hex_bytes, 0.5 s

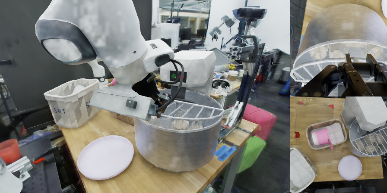R 15 218 375, 26 87 42, -87 1 50, 31. Camera 508, -2 40 92, 100 4 0

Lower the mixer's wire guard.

8597FF8938077E57EBFF4
